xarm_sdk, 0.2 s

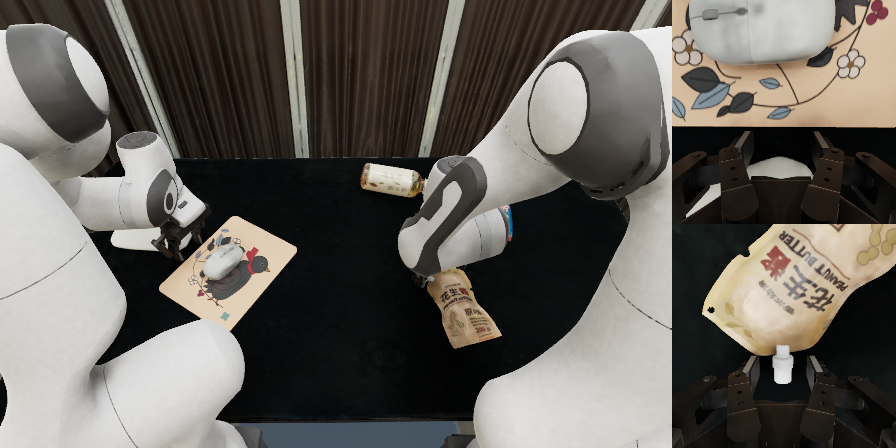R 401 -161 23, 0 0 -100, -85 52 0, 45. L 458 405 16, 0 0 -100, -86 50 0, 52. Camera -123 20 825, 64 3 -77, 4 -100 0
right.set_servo_cartesian([401.0, -161.3, 22.5, 179.8, -0.1, -121.6])
right.set_gripper_position(448)
left.set_servo_cartesian([458.5, 405.0, 16.1, 180.0, -0.2, -120.2])
left.set_gripper_position(518)

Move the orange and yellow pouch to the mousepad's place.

right.set_servo_cartesian([401.0, -161.3, 22.5, 179.9, -0.1, -121.5])
right.set_gripper_position(408)
left.set_servo_cartesian([459.2, 405.4, 13.1, 180.1, -0.1, -120.1])
left.set_gripper_position(519)
